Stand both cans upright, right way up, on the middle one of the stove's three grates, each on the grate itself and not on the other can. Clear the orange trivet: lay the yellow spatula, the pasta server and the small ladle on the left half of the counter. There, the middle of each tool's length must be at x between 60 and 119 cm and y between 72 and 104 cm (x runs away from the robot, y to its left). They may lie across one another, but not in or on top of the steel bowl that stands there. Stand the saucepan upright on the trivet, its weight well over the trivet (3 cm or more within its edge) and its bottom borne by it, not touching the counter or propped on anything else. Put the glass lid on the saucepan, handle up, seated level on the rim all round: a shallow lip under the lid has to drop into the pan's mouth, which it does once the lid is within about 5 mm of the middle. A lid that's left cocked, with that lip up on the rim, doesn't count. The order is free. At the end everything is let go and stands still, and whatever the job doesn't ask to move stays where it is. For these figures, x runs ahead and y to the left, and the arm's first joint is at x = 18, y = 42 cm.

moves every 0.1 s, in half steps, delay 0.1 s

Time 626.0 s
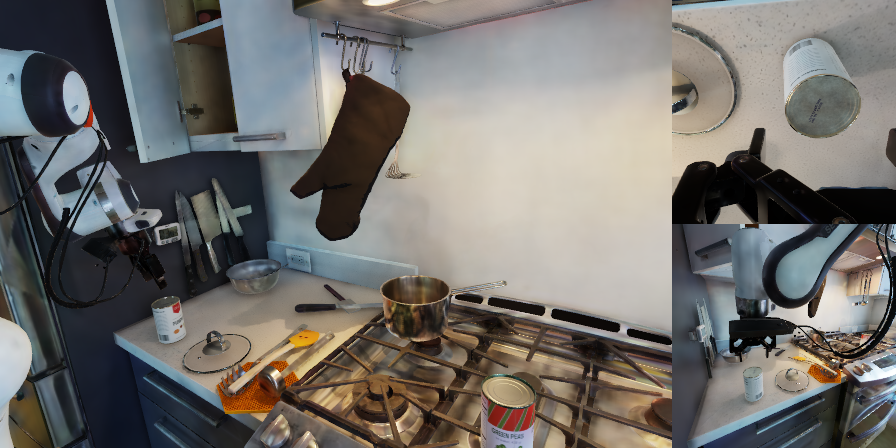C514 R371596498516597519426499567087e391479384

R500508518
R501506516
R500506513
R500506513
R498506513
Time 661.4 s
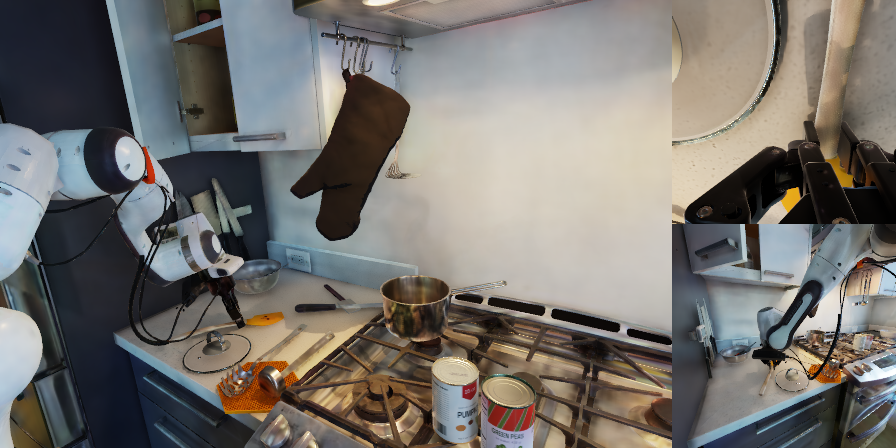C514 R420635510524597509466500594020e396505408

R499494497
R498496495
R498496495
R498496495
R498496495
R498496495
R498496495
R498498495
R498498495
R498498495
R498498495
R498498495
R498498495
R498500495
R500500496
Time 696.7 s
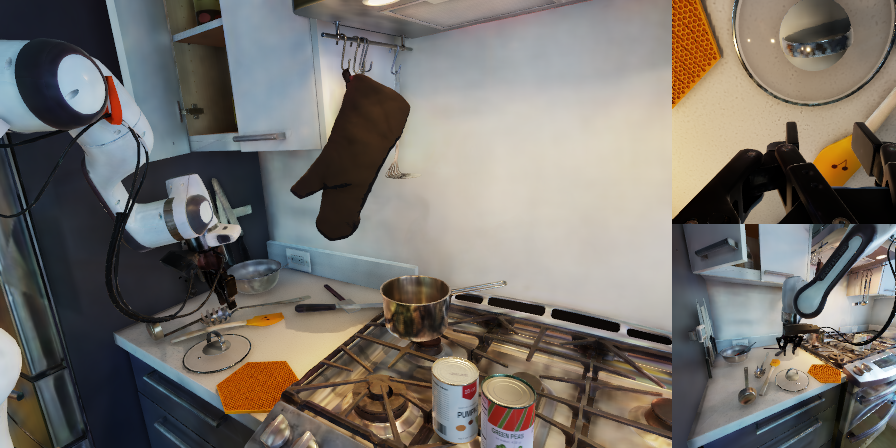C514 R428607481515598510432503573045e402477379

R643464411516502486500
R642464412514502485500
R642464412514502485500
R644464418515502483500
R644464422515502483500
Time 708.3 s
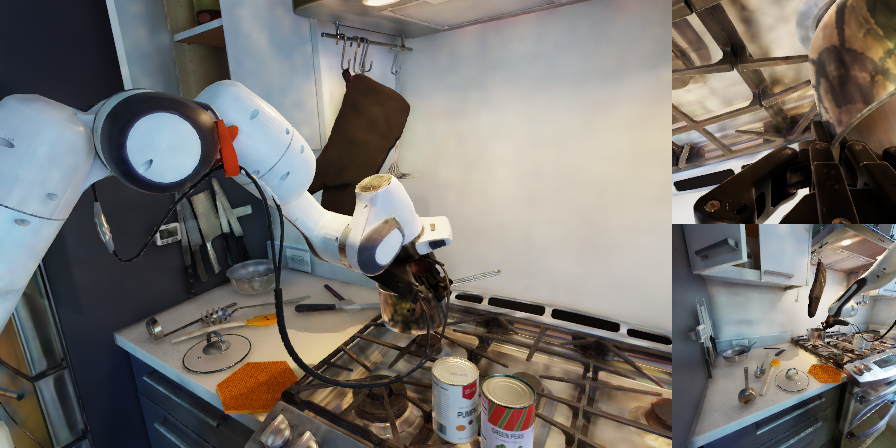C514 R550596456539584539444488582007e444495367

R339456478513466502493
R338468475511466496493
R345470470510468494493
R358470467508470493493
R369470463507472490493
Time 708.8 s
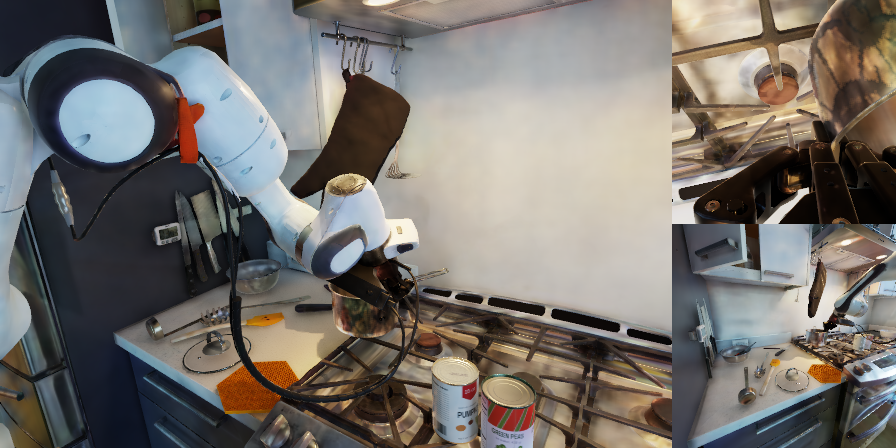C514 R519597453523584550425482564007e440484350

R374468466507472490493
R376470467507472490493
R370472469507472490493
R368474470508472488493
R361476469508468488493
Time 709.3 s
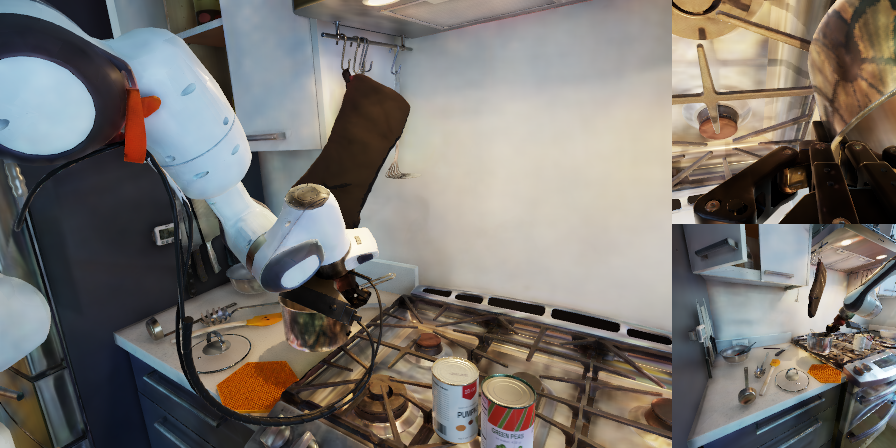C514 R495597447512583554414481548007e436480338

R356480470509466487493
R368492474511468487493
R382502481513472488493
R423518497513480491493
R457526510517488493493
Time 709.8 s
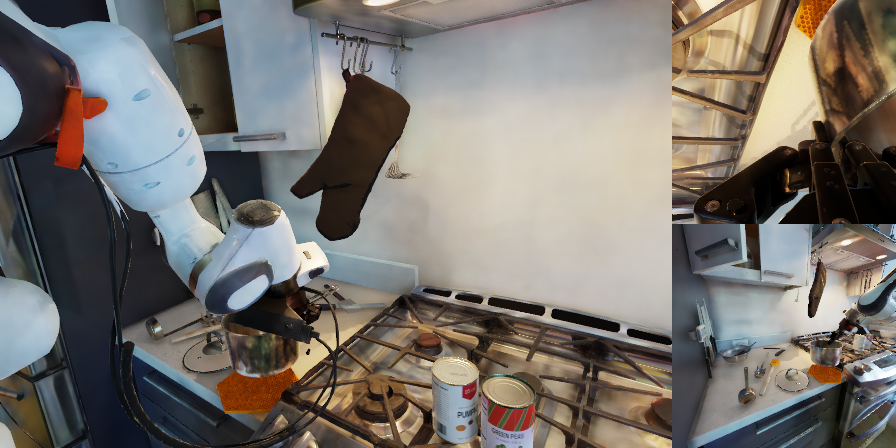C514 R468604439502584554406484529007e433478330

R490526520517496493493
R506524528516500495493
R512518530516502495493
R514512534516502495493
R516504535516502495493
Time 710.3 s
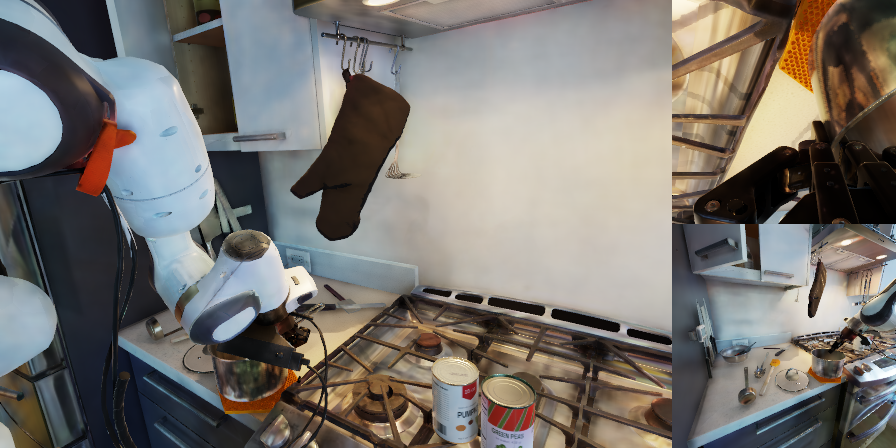C514 R465614437500584555405483526007e438482332

R519500534514502494493
R519492534513502496493
R516490535513502496493
R514488534513502497493
R514488534513502497493
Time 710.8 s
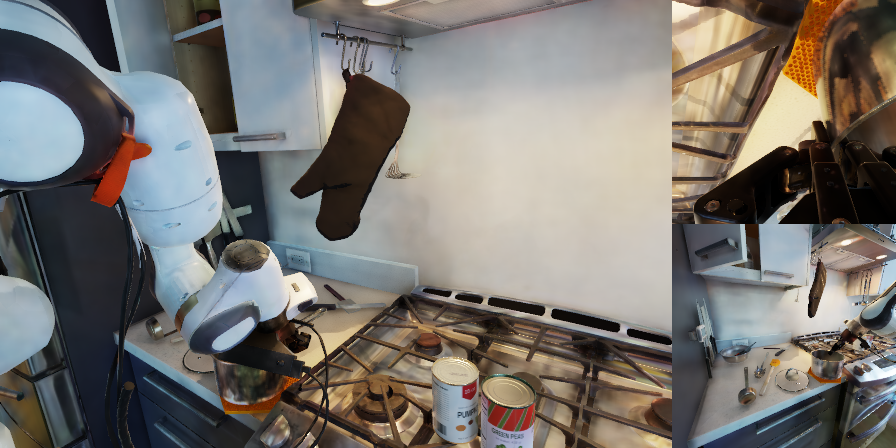C514 R465615437502583556405484526007e440483333

R513488533513502497493
R513490533513502497493
R513488533513502497493
R513488533513502497493
R513488533513502497493
R513488533513502497493
R513488533513502497537
R513488533512502499537
R513490533512502499535
R518486527511502496526
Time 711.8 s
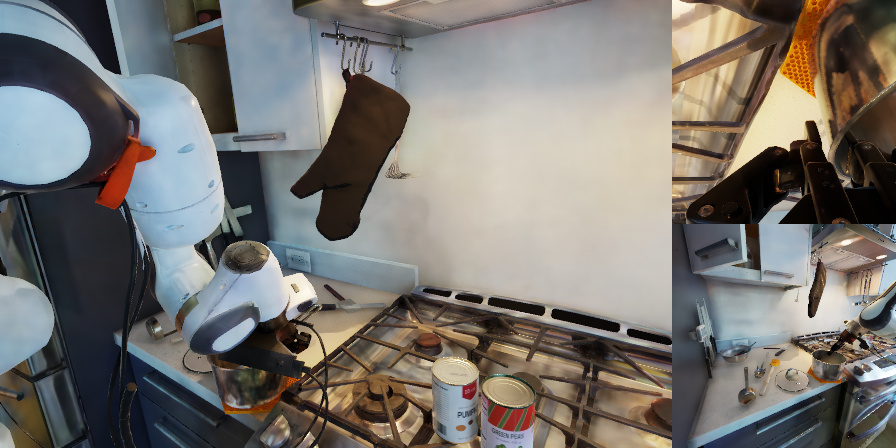C514 R466615440502582558405484526030e441484333

R513490518508502497518
R505494507504500497509
hold
R499498497
R500498496
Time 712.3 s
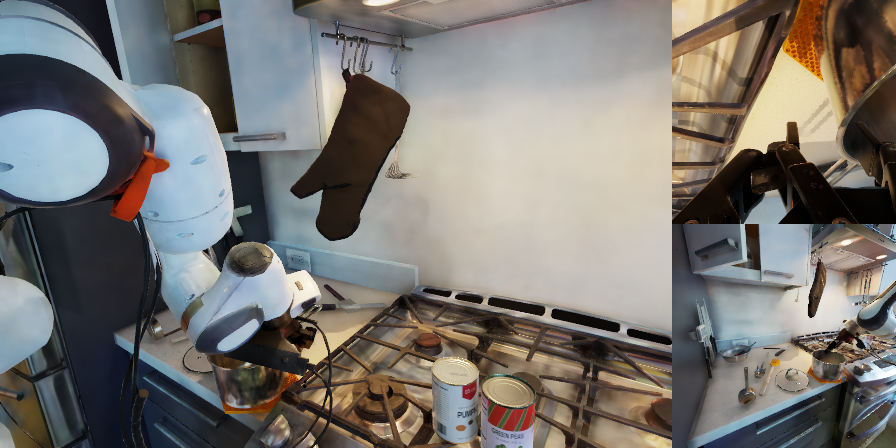C514 R467614442502580560405483526044e443486333

R498500495
R498500495
R498500495
R498500495
R498500495
R498500495
R498480495
R500458496
R496430504496496498500
R489414508492492498500
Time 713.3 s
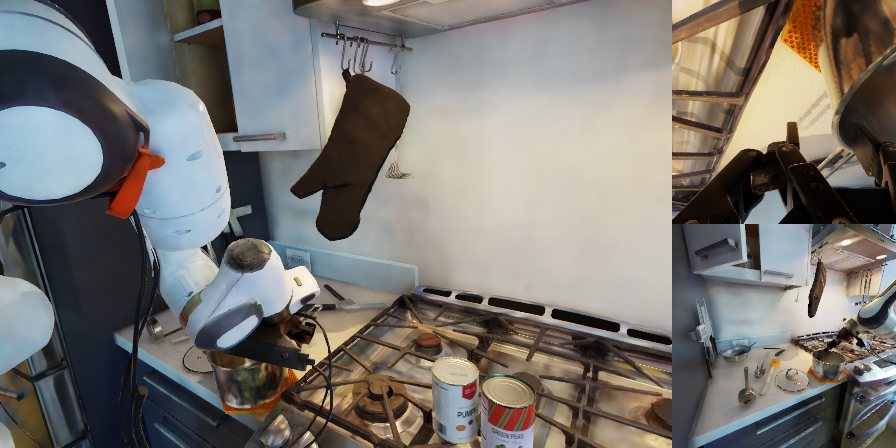C514 R467609444503579561404484524044e441484332

R473426536481476493500
R461446561473460487500
R444468577467448481500
R437480585464442478500
R424490576465440476500
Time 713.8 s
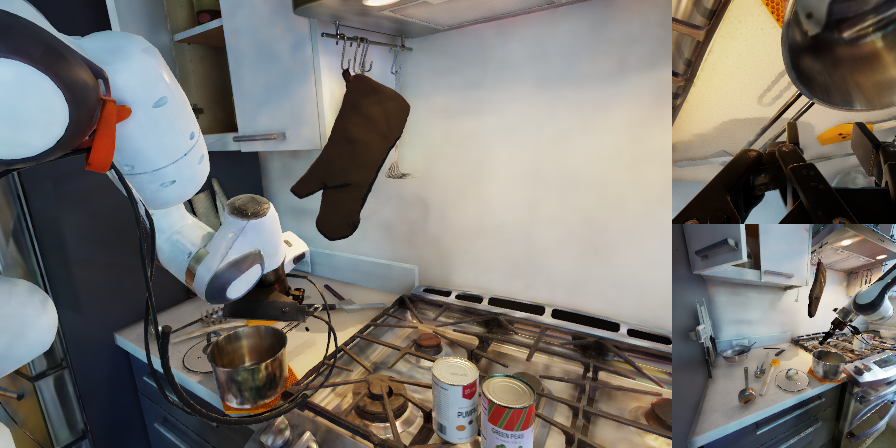C514 R456599454493586551400491500044e433478335

R417494563464438473500
R418506548466440474500e454482587
R425514538467440472500
R434522534469444473500
R439526532470446474500
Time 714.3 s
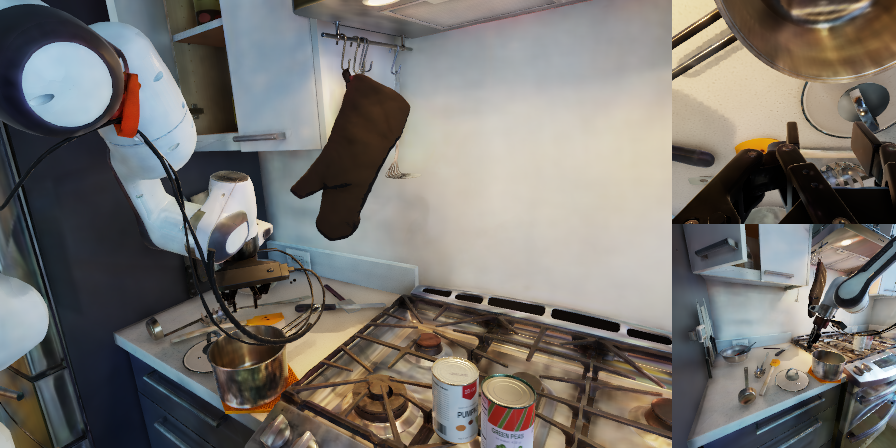C514 R433601466488595528409500459044e427476352

R441528533472446475500
R444530532473448478500
R445534533475448479500
R445538535474450480500
R451540536477454484500
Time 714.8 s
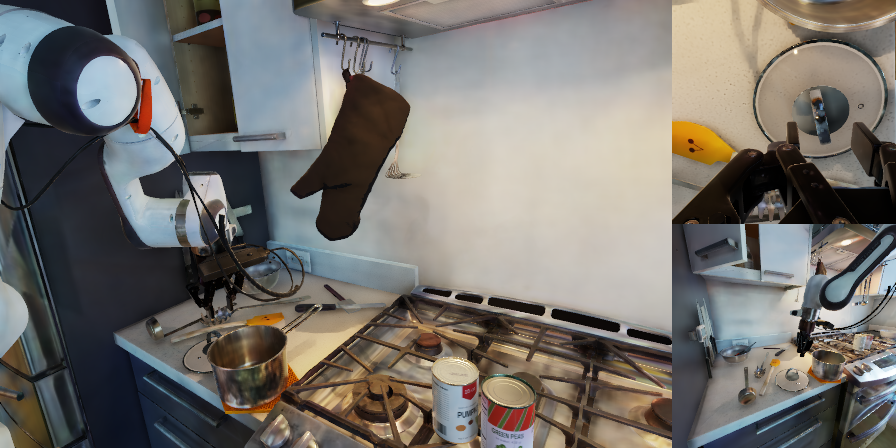C514 R419606471494599512426504433044e423477364

R456542534478460487500
R474538530482470491500
R488532523487478496500
R507526517490486497500
R519520512494492499500
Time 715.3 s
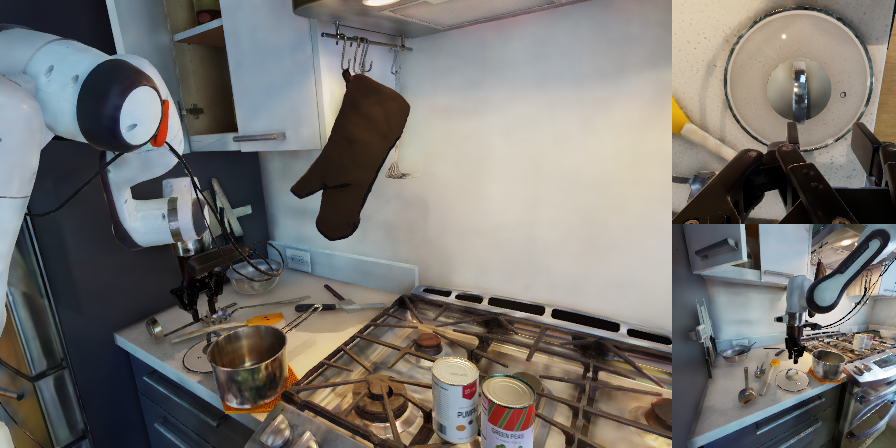C514 R409610475499600502440501420044e424481373

R522518509495496497500
R521514506
R520514505
R520512505
R515512505
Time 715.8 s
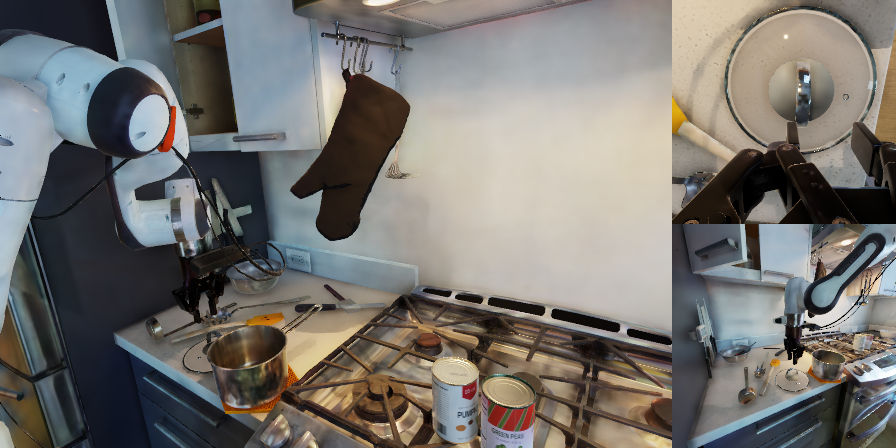C514 R410611475500600500442500418044e425483375

R509508504
R504506502
hold
hold
hold
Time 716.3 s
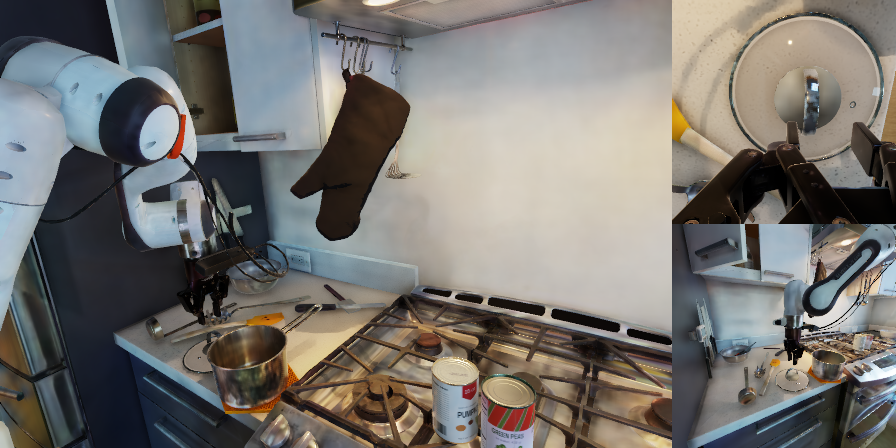C514 R412612476499600499443499418044e427485376

R500496500
R501496498
R501496498
R502496496
R502496496
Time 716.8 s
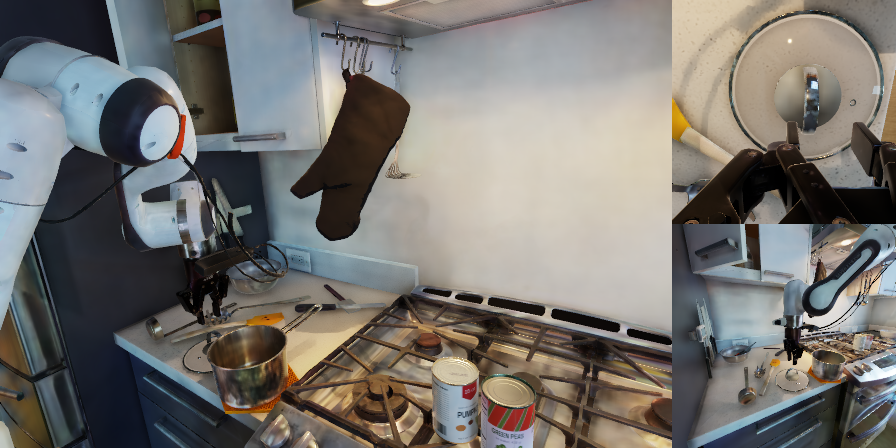C514 R411612476499600500442499419044e427485376

R502496496
R502496496
R502496496
R502498496
hold
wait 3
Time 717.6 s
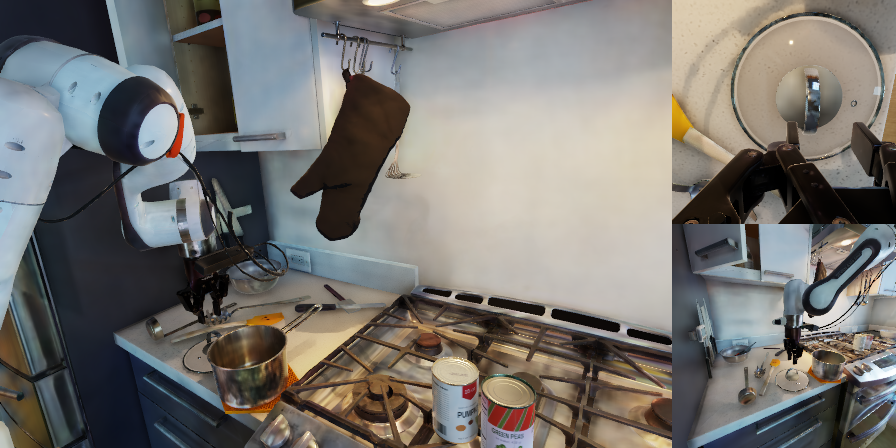C514 R412612476500600500442500419044e427485376

hold
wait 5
R504518502
R508538502502502501500
R508558502
R504574506
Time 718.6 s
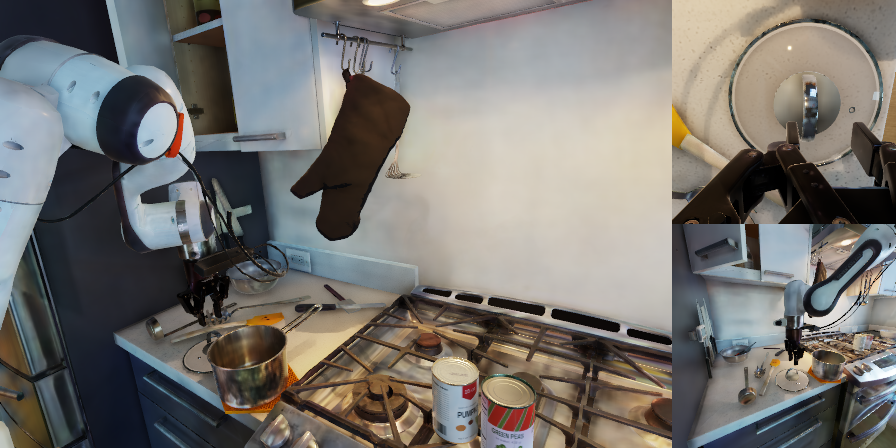C514 R414615474502600499441501419044e427485377

R493572510502502505500
R488566514501502507500
R487546516503500508500
R488530519504500506500
R492520521
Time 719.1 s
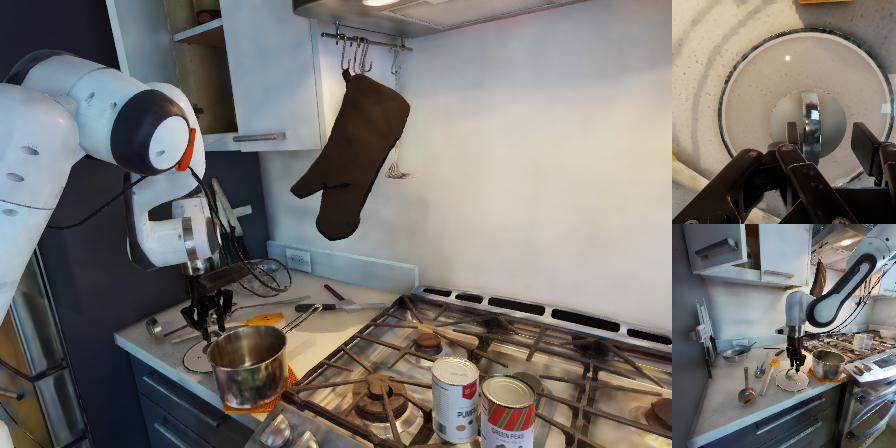C514 R414622473501600499441500419044e429488379

R492516521
R493514519
R493514519
R494514517
R496512513
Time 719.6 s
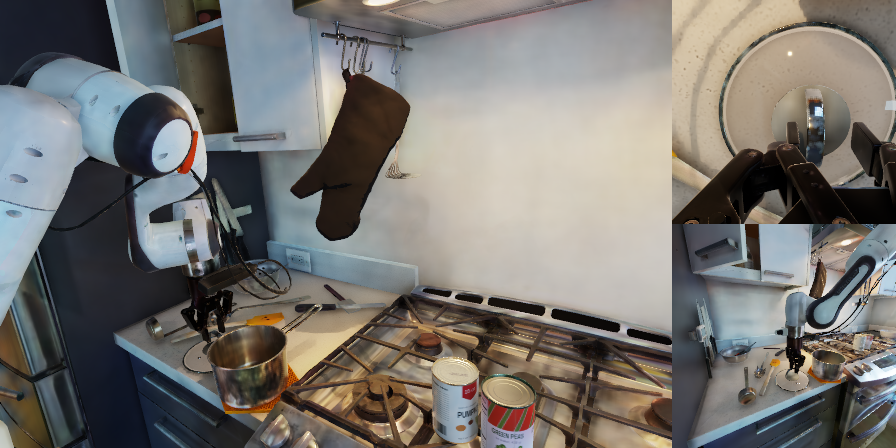C514 R413624475500600500441500419044e430490380

R498508508
R500502504
hold
hold
R501496498
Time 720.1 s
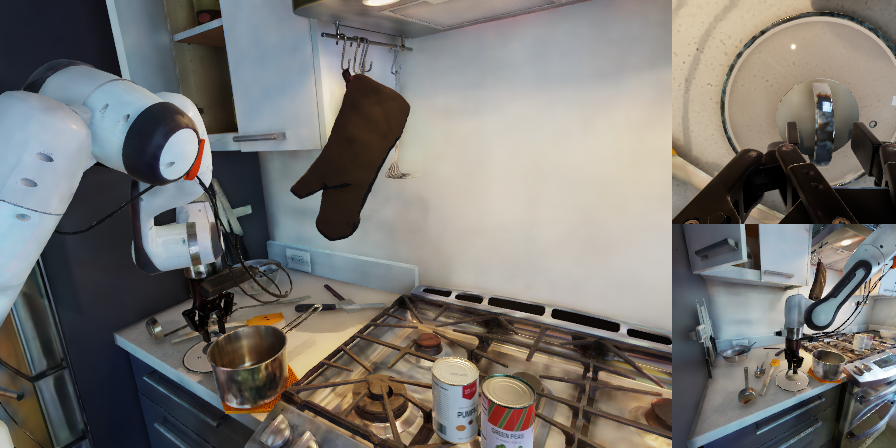C514 R413625476499600500441500420044e431491381

R500496496
R500496496
R500496496
R500496496
R500496496
R500496496
R500496496
R500496496
R500498496
R502498496
R502498496
R502498496
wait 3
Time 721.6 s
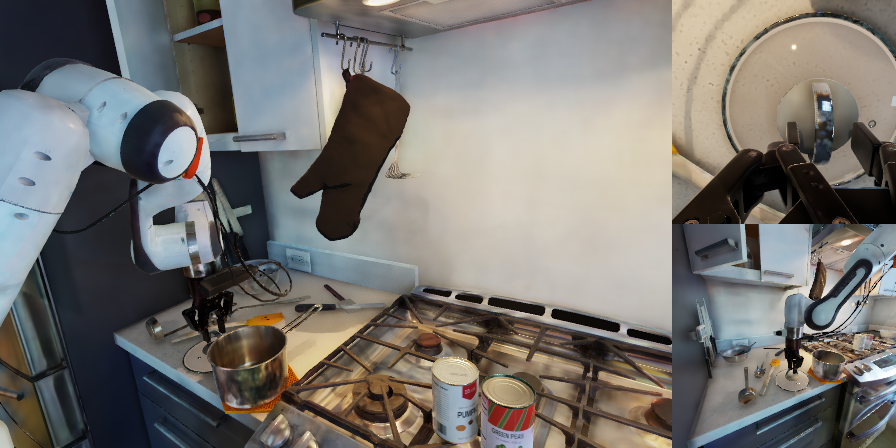C514 R413624476500600500441500419044e431491381

hold
hold
R501502498500500500460
R501502498500500500460
R501502498500500500460
R500500500500500500469
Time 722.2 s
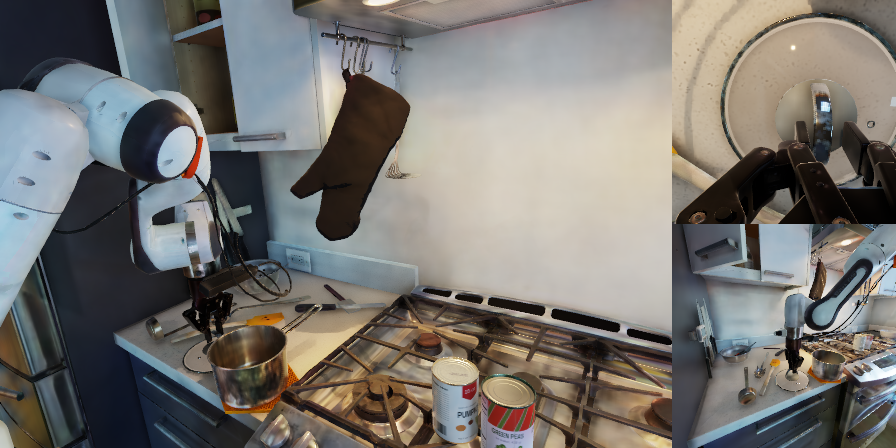C514 R413624476500600500441500419022e431490381

R502500501500500500478
R500500500500500500487
R500500500500500500487
R500500500500500500487
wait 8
R500480500
R499460502
R499422502
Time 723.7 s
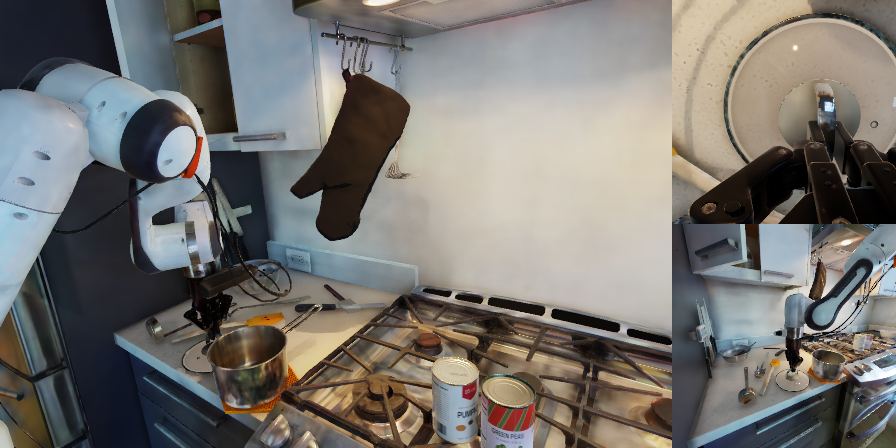C514 R413623476500600501441500419013e430488378

R499388502
R498356499
R499336497
R511342483
R521356472e406422428
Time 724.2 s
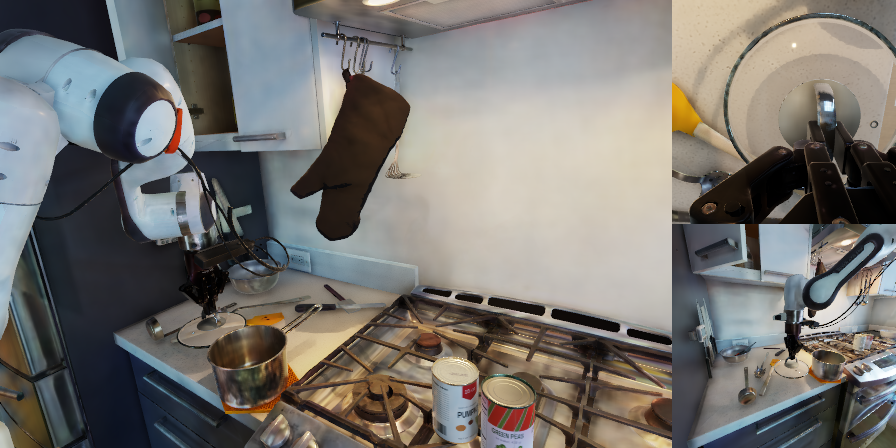C514 R412599476499600501440500420013e423480370

R535390457e403430431
R546418445
R551446438
R552464437
R549478442
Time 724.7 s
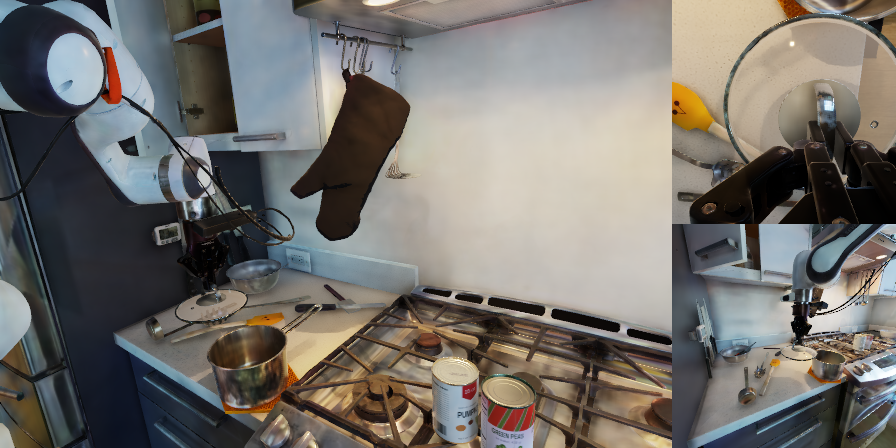C514 R419587467499600500440499420013e413471360

R548486448
R550492453
R551492456
R560488452507496504490
R564482447511496505490
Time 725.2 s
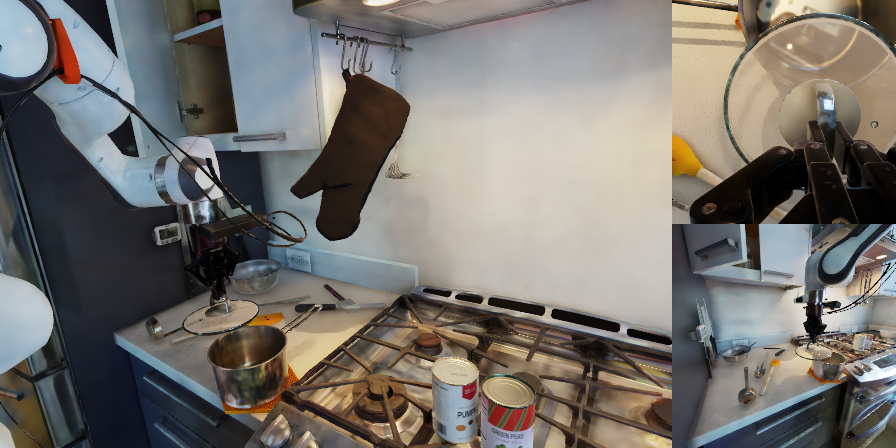C514 R432589452504600494440498420013e409468350

R563478446512496508490
R558474446513496509490
R546470458514496512490
R537468467513496509490
R524466483513496509490
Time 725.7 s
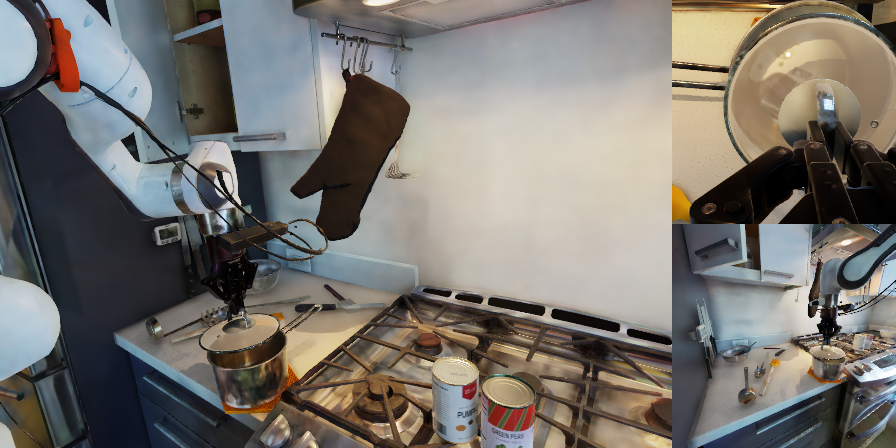C514 R443591438502600495439498421013e417470339

R515466496512496508490
R507468508511494505490
R504468515509494504490
R502468519508494502490
R502468519508494502490
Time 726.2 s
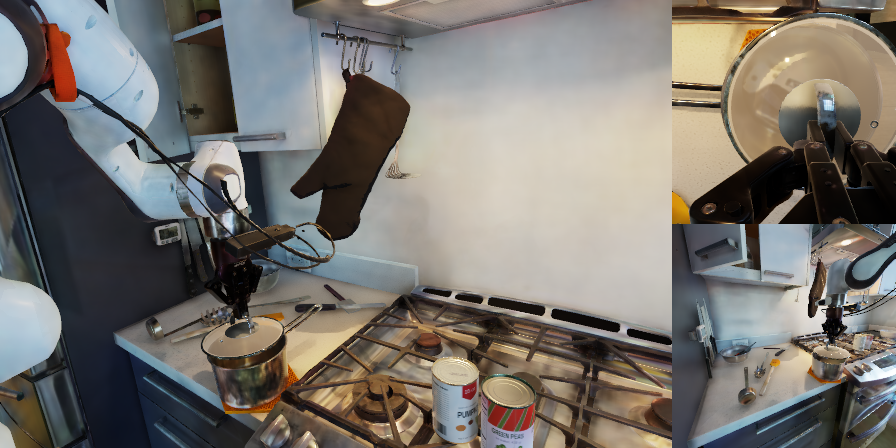C514 R444591436501600497440498420013e420471334

R504468520508496502490
R506468519508496502490
R507472517507496504490
R507476513505498503490
R505484507
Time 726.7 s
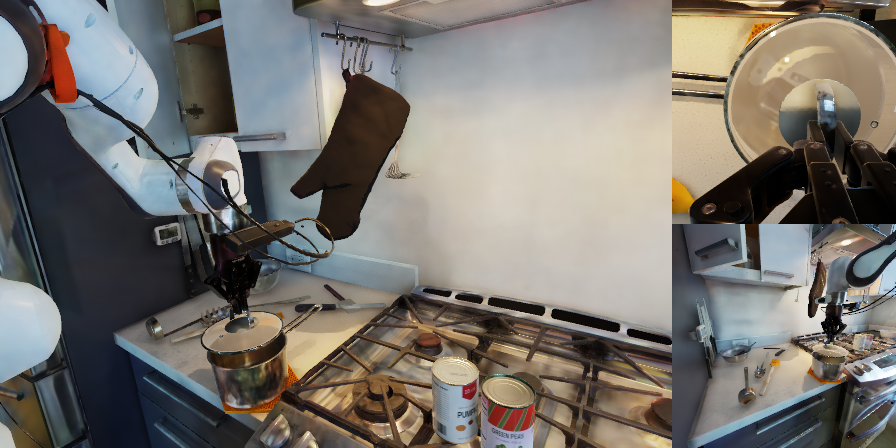C514 R444588438500600500441500419013e420471333

R503494504
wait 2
R498504499
R498504499
R500504500
R500504500
R500504500
R500504500
hold
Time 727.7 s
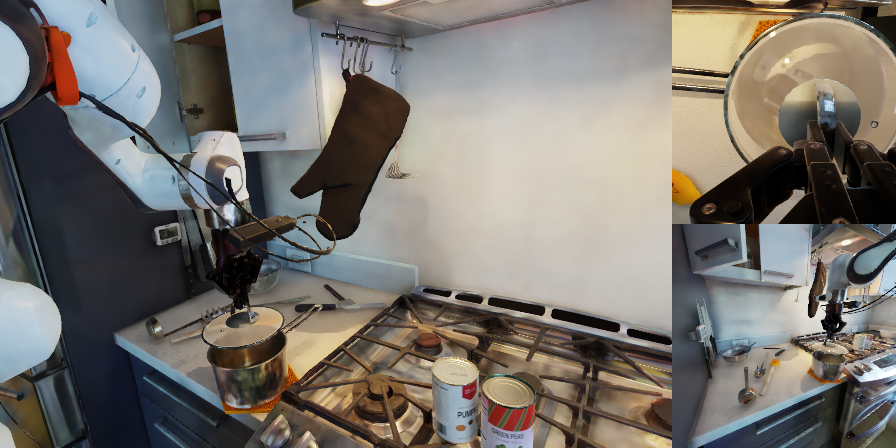C514 R445586438499600500441500419013e421472331

hold
hold
hold
R498500504
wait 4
R498514504
R497524505
R497526505
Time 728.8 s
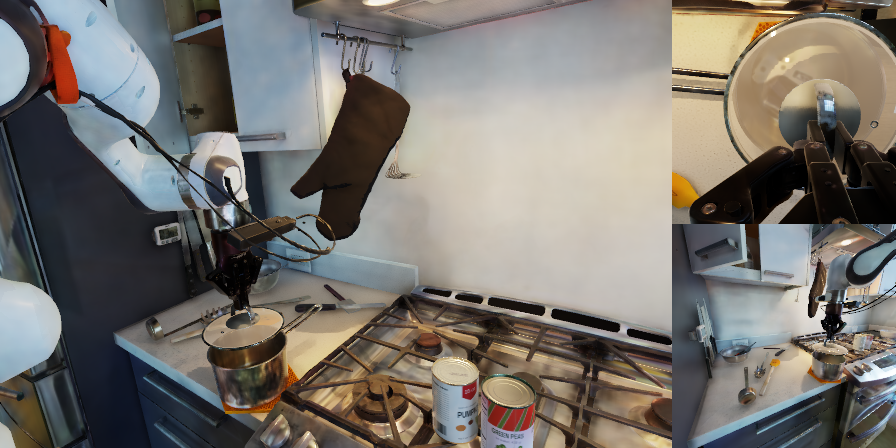C514 R444587439500600500441500419013e421472332

R496532503
R496530503
R499530502
R499528502
R499526502
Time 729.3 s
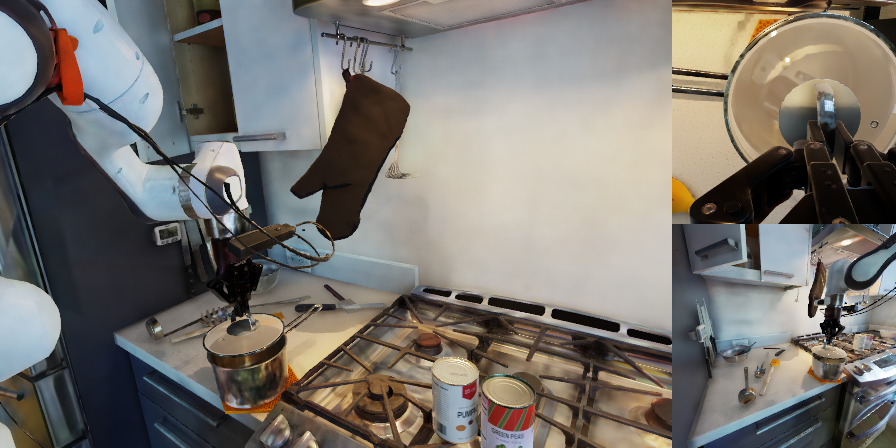C514 R444592439501600500442500419013e421471336

R497526501
R497526501
R497520501
R497514501
R497508501
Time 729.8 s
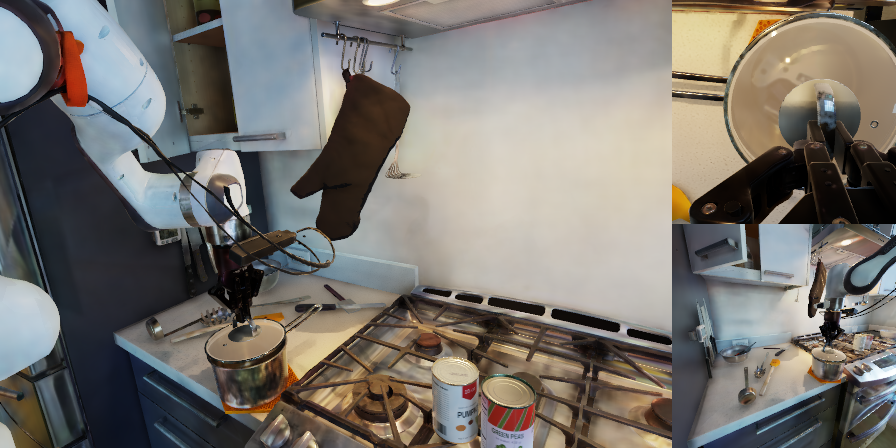C514 R444595439501600500441500419013e420471338

R497506501
R498506499
R498504499
hold
hold
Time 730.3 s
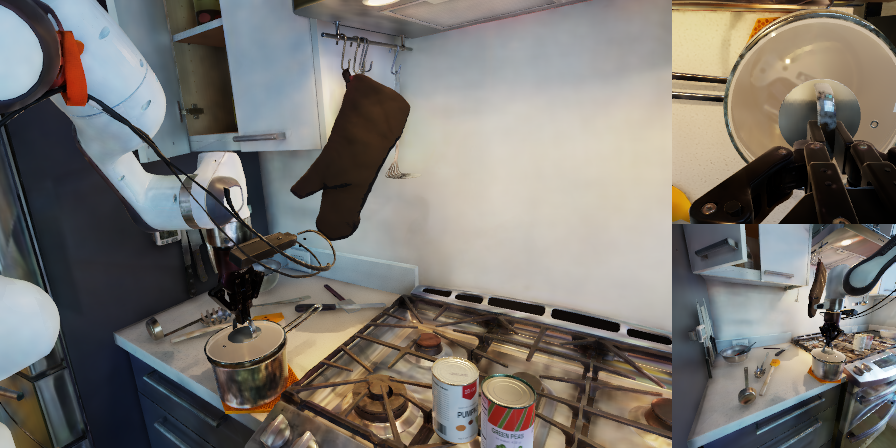C514 R444596439500600500441500420013e420471339

hold
hold
R498506499
R499510497
R499514497
R501514498
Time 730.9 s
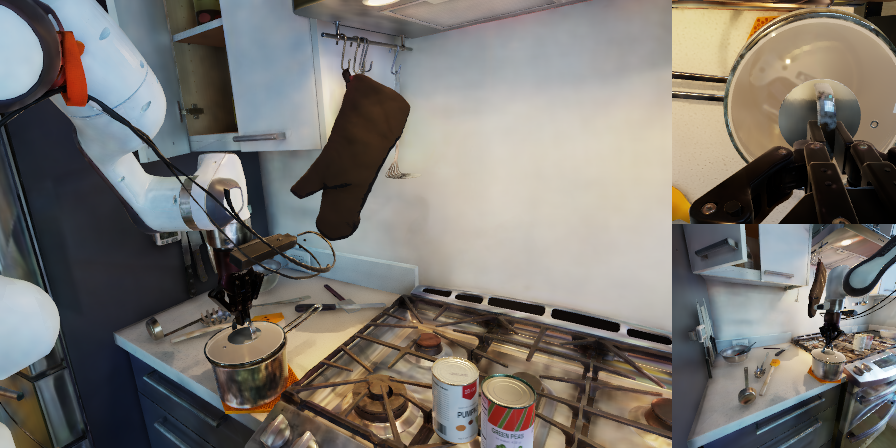C514 R444597439499600500441500419013e420471339

R500512500
R500510500
R500508500
R500504500
R500504500
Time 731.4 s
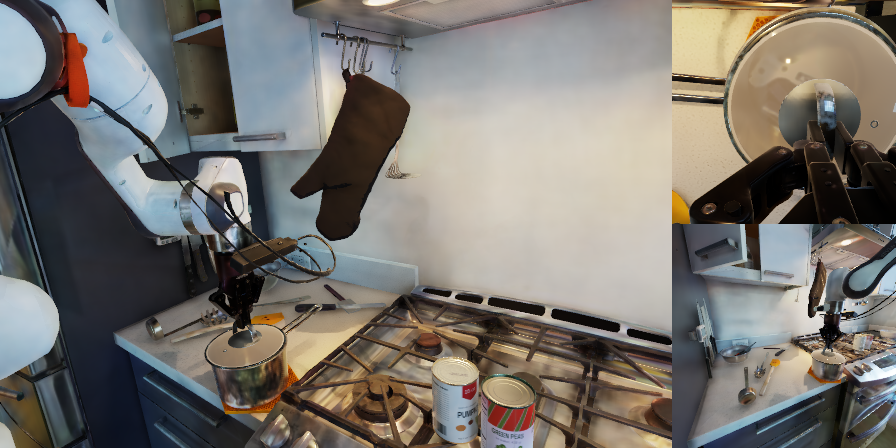C514 R444598439499600501441500419013e420471340

R501504498
R501504498
R501504498
R501504498
R501504498
R501504498498500499531
R501504498498500499531
R499504497498500499530
R499502497498500499522
R499500497500500500513
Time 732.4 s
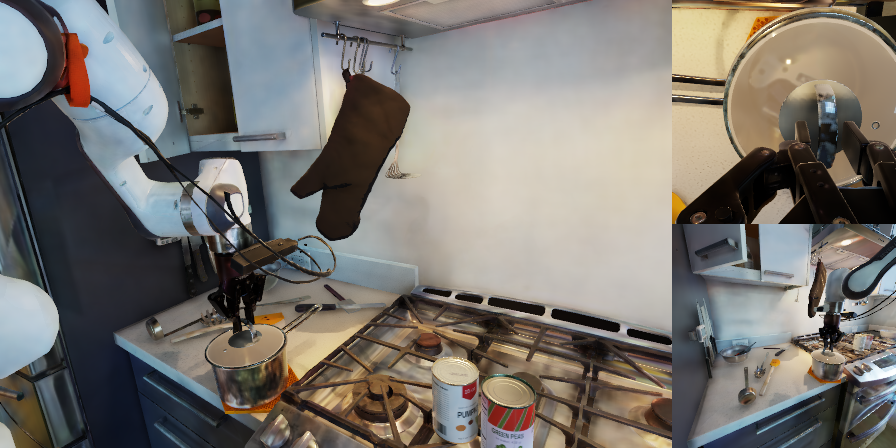C514 R444599439500600500441500419039e419471341

hold
hold
hold
hold
hold
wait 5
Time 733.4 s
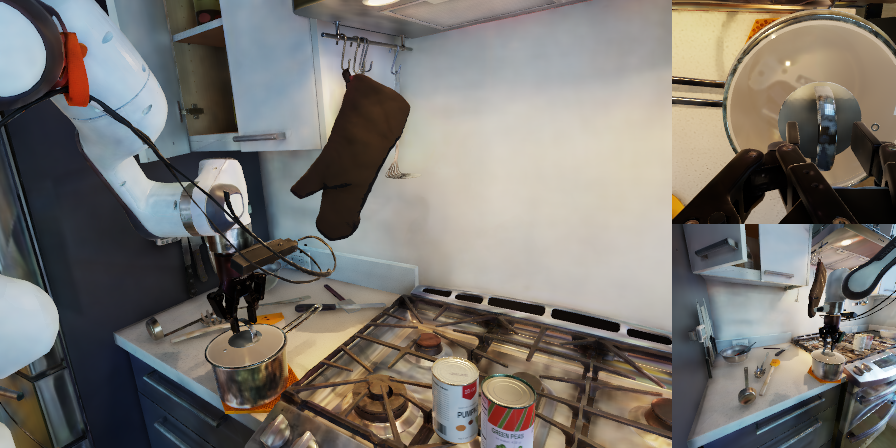C514 R444599439500600500441500419044e419470341

R497482501
R497466501
R497442501
R499422497
R504414497
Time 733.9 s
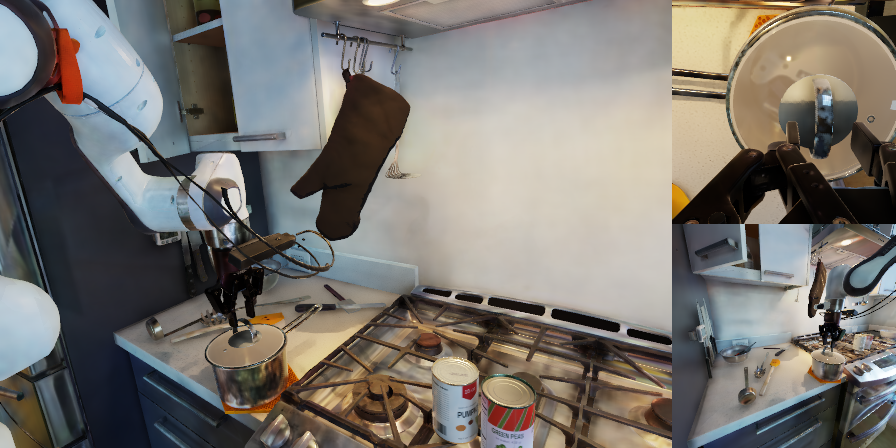C514 R443592440499600501442500419044e419471336

R508410497
R509424496
R510436494
R511456492497504496500
R511468492496504496500
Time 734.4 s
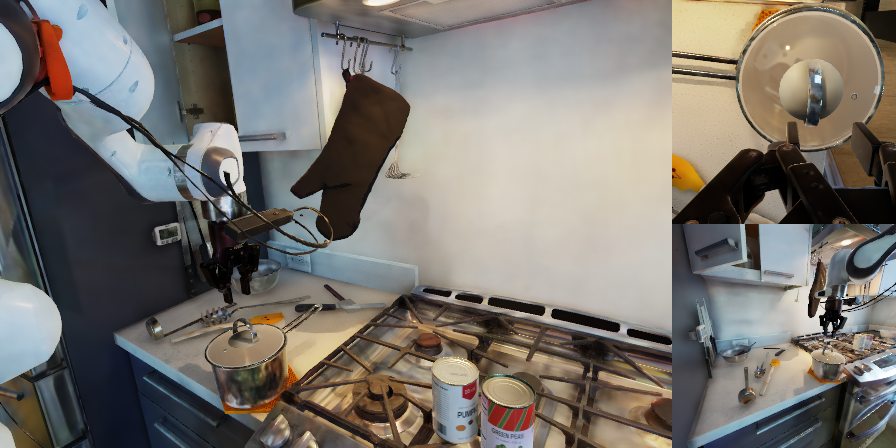C514 R443581440497600502442500418044e421472330

R511480492496504496500
R511486492494504495500
R513490493494504495500
R513492493495504493500
R514492494495504493500
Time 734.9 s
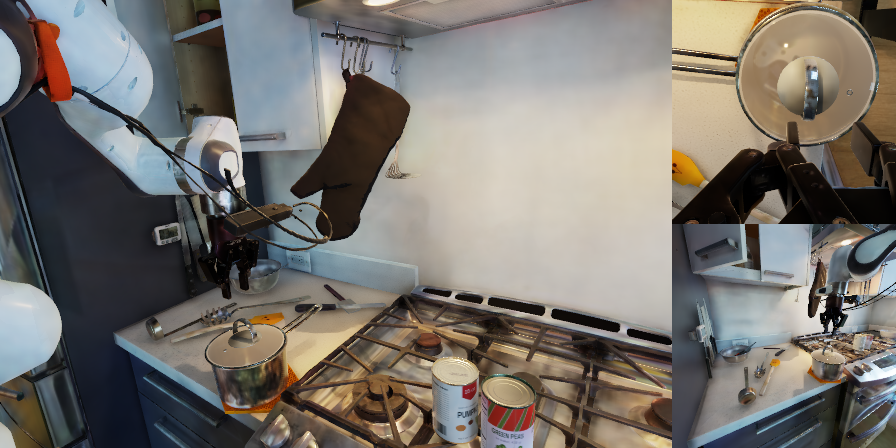C514 R442580440497600502443500418044e421472328

R513492496495504493500
R511492496496504496500
R505494498
hold
R496500503
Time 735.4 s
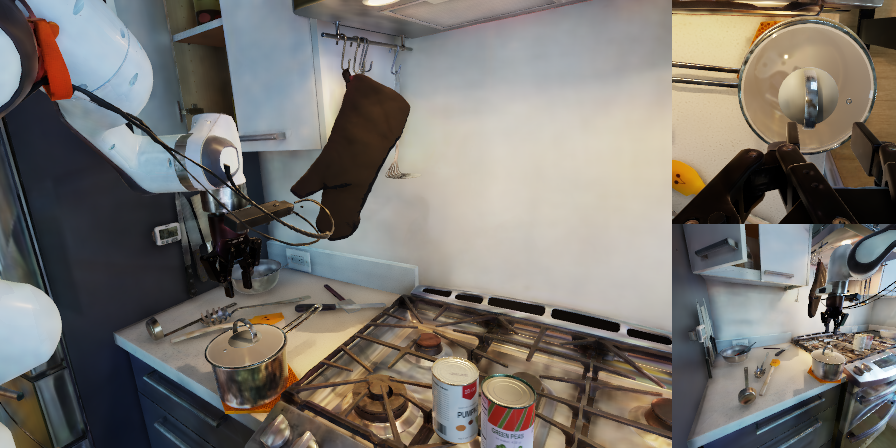C514 R444578439500600500441500419044e421472328

R496500503
R496502503
hold
hold
hold
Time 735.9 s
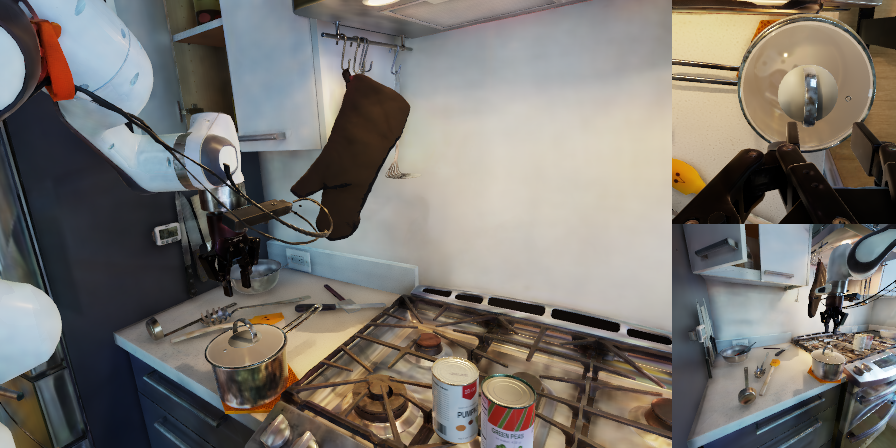C514 R444578439500600500441500419044e422472328

hold
hold
hold
hold
hold
hold
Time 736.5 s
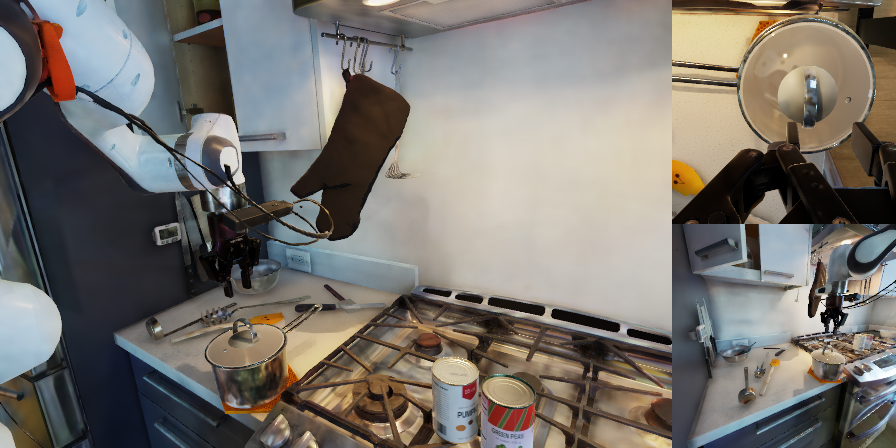C514 R444579439500600500441499419044e422472328

hold
hold
hold
hold
hold
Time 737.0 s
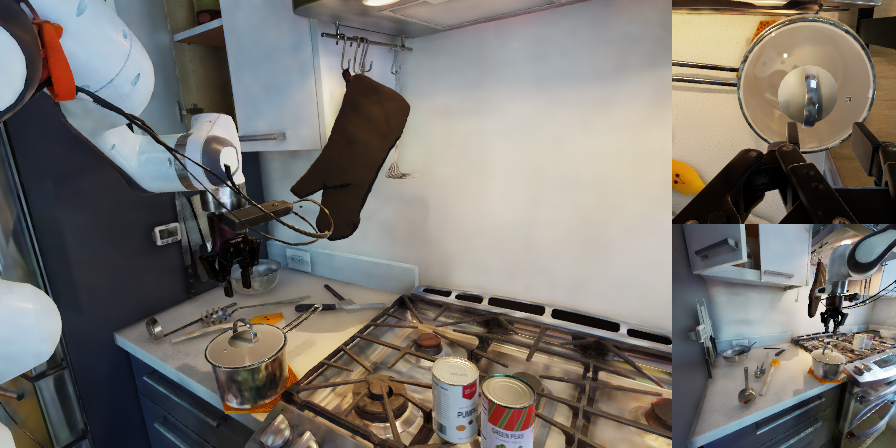C514 R444578439500600500441500419044e422472328

hold
hold
hold
hold
